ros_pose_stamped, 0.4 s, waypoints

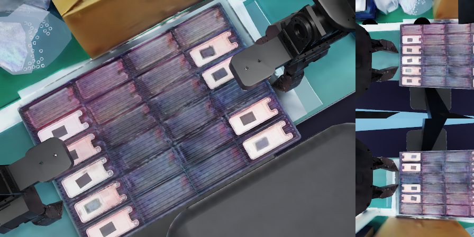R 239 -220 102, 0 0 -100, 100 -1 0, 49. L 243 256 102, 1 0 -100, -100 1 -1, 50. Camera 154 35 755, 14 -8 -99, -49 -87 0
right_pose: {position: {x: 0.2390, y: -0.2202, z: 0.1017}, orientation: {x: 0.711, y: 0.703, z: 0.000, w: 0.001}}
right_gripper: {position: 0.0491}
left_pose: {position: {x: 0.2429, y: 0.2565, z: 0.1019}, orientation: {x: -0.705, y: 0.709, z: -0.006, w: 0.002}}
left_gripper: {position: 0.0505}

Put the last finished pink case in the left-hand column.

finished: true
